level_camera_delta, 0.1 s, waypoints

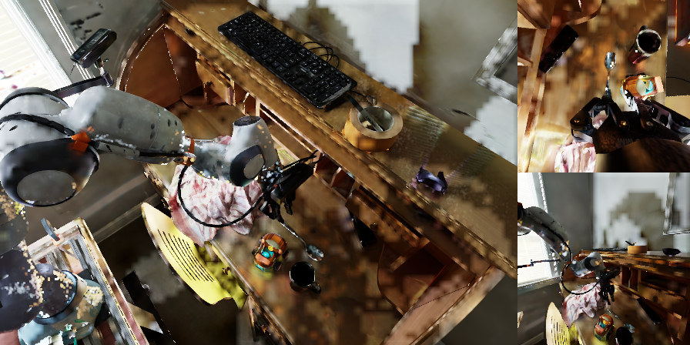R 80 865 424, 32 90 -31, -70 0 -72, 37. Camera 978, 0 83 56, 100 0 0

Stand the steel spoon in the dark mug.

R518516502497502495499
